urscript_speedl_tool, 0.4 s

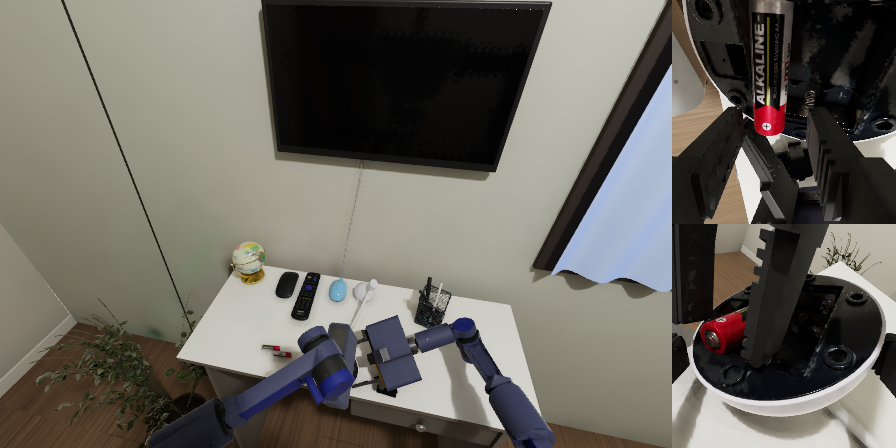R 43 738 418, -93 35 -14, -30 -44 85, 80. L 36 732 390, 25 93 28, 18 -33 93, 27. Base. Camera 783, 0 60 80, 100 -1 0

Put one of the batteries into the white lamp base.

speedl(in_tool([0.004, 0.001, 0.003, 0.00, 0.00, -0.01]), a=5) # right
rq_move(51) # right
speedl(in_tool([-0.031, -0.003, -0.019, 0.18, 0.00, -0.18]), a=5) # left
rq_move(255) # left
set_base([0.000, 0.000, 0.000])
